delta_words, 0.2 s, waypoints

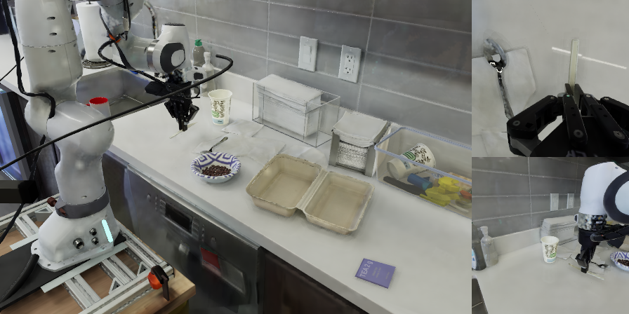R -184 634 1294, 2 100 -1, -85 2 53, 10. Camera 688, 0 50 86, 100 0 0

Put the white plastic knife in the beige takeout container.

R right 56 up 15 near 70 tipaway 1 ccw 1 tipleft 1 close 10
